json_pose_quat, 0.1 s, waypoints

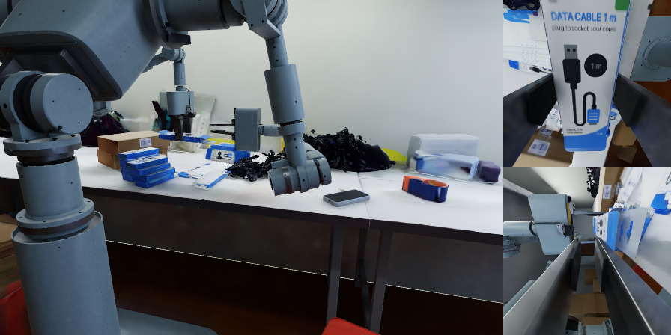R 399 -104 227, 0 100 0, 0 0 -100, 17. L 414 33 186, 1 0 -100, -100 -1 -1, 62. Camera -647 -542 382, 93 26 -26, 27 -96 0
{"right": {"position": [0.399, -0.104, 0.227], "rotation": [0.708, -0.706, 0.003, 0.000], "gripper": 0.017}, "left": {"position": [0.414, 0.033, 0.186], "rotation": [0.002, -0.711, 0.704, -0.003], "gripper": 0.062}}

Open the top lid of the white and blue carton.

{"right": {"position": [0.407, -0.100, 0.209], "rotation": [0.705, -0.709, 0.001, 0.002]}, "left": {"rotation": [-0.002, -0.713, 0.701, -0.002], "gripper": 0.048}}
